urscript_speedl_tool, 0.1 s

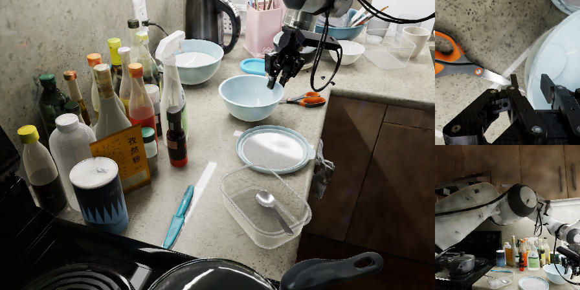R 169 520 962, -27 95 -17, -83 -32 -45, 35. Camera 593, 0 61 79, 100 0 0

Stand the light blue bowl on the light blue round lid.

speedl(in_tool([-0.001, 0.004, 0.006, -0.01, 0.02, -0.02]), a=5)
rq_move(255)
